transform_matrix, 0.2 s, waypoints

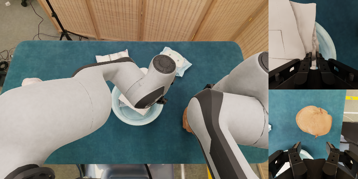R 388 -261 274, 0 -1 -100, -100 -7 0, 59. L 471 -89 116, -1 0 -100, -52 -86 1, 10. Camera 229 -11 849, 36 1 -93, 6 -100 1
right matrix: 0.067 -0.998 -0.001 0.388 -0.998 -0.067 -0.007 -0.261 0.006 0.002 -1.000 0.274; gripper: 0.059
left matrix: 0.855 -0.518 -0.006 0.471 -0.518 -0.855 -0.003 -0.089 -0.003 0.005 -1.000 0.116; gripper: 0.010

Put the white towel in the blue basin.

left matrix: 0.855 -0.518 -0.004 0.470 -0.518 -0.855 -0.003 -0.090 -0.002 0.005 -1.000 0.113; gripper: 0.000
